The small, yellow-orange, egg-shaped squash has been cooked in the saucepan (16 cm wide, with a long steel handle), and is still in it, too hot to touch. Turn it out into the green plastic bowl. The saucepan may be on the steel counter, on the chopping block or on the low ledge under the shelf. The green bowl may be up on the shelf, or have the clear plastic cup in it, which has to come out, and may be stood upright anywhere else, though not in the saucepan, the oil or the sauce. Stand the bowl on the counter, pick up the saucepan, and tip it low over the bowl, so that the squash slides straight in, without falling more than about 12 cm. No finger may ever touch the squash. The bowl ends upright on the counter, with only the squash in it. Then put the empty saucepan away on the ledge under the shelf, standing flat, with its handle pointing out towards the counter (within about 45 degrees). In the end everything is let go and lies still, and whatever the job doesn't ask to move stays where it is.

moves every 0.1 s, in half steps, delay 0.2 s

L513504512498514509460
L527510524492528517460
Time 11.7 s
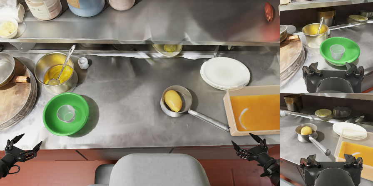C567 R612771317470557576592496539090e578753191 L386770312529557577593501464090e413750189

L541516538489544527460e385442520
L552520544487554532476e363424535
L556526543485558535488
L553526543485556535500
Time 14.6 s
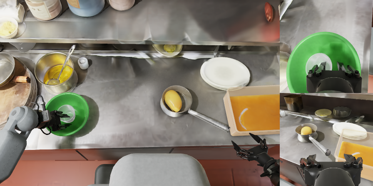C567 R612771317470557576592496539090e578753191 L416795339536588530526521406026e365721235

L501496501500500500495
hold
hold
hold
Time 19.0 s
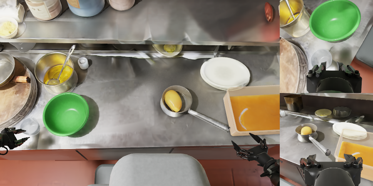C567 R612771317470557576592496539090e578753191 L371783318525588540557520420036e370718204

L485444478e496462478
L494472486
L500490497
L503498500
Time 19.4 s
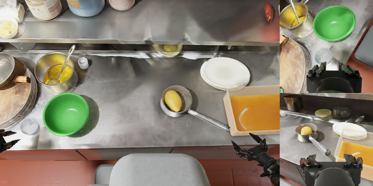C567 R612771317470557576592496539090e578753191 L367771313524588540557521421036e371714200

L503498500
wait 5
R503500497e503498497
R512500490498500496500e509490490
R529502477495500493500e517476478
R544500467494500489500e530462467
R556496459492500485500e538448459
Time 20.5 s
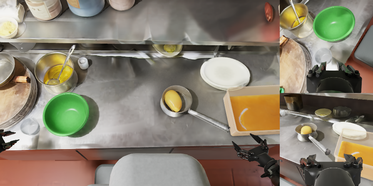C567 R614771315471559576592495539090e580751188 L367770313524588540557521420036e371713200

R566492452489500482500e545434454
R573486450488498478500e553420451
R575478450487496475500e559406451
R574468454487492475500e563392455
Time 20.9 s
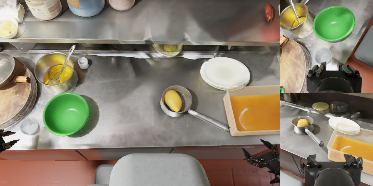C567 R625769307478565572591486540090e587739181 L367770313524588540557521420036e371713200

R572460463486490474500e568380464
R567454477486488474500e571370475
R555450493487484475500e573364491
R542450511489480476500e573360506
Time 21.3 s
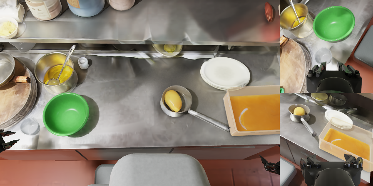C567 R637762301485572567585475546090e598721174 L367770313524588540557521420036e371713200

R525452529489476479500e572358525
R505460545488472484500e571360543
R486470560490470488500e568368562
R467484572493470493500e563380576
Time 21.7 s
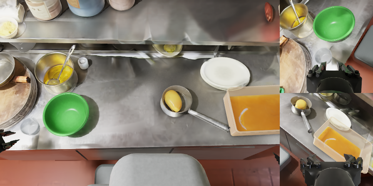C567 R644750306487578561572466560090e612692178 L367770313524588540557521420036e371713200

R448502577493470499500e558394591
R432520581493470505500e554410601
R416534580495472509500e549430610
R403548574494474513500e544450613
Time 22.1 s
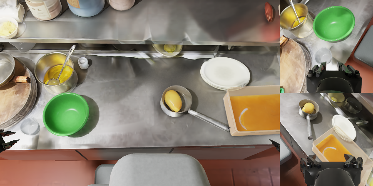C567 R636747320478580556559465573090e623673190 L367770313524588540557521420036e371713200

R394560566494478519500e539468614
R390568559494482524500e535486610
R389574545493486526500e530504603
R393574535494488527500e526516594
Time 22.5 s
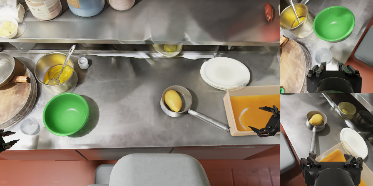C567 R614756337458576550550474583090e632664213 L367770313524588540557521420036e371713200

R401572526496492529500e519526583
R412572517494498527500e516534571
R420568511493502526500e513538557
R430560506494504524500e511540548
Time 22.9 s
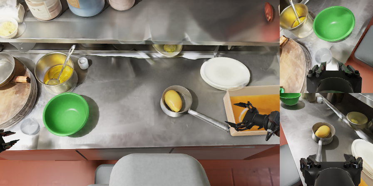C567 R597766343444569546549483585090e635666228 L367770313524588540557521420036e371713200

R443554503495504523500e507538536
R455546499497506519500e506534529
R466538499495506514500e504528520
R474528496496504510500e502522513
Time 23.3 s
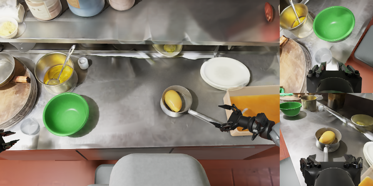C567 R584777345434559547554494584090e637673237 L367770313524588540557521420036e371713200

R487516499499502507500e502514507
R496508499e500506503
hold
hold
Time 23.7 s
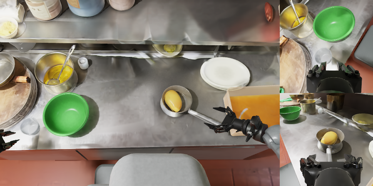C567 R581781345432556547556498583090e638676239 L367770313524588540557521420036e371713200

hold
hold
R485518511500500500465
R470534521500500500465
R448554531500500500474
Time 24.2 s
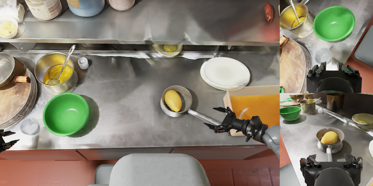C567 R580782345432556547556498583086e638678240 L367770313524588540557521420036e371713200

R437566540501500501492
R435560538
R445552534
R462538527
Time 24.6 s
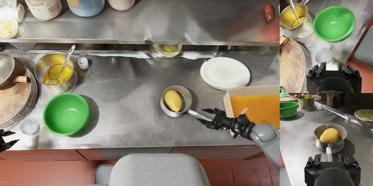C567 R570795351432557547556498583056e637692244 L367770313524588540557521420036e371713200

R471528520
R485514513
R495504506
hold
